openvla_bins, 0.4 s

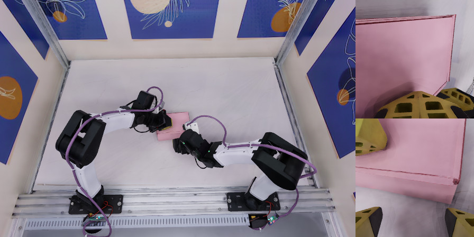R 28 94 1012, -35 -19 92, 93 -14 33, 65. L -31 30 1030, 71 23 66, 69 -39 -61, 0. Camera 955, 0 -51 -86

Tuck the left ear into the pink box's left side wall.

136 128 134 152 131 132 172 128 128 128 128 129 127 0
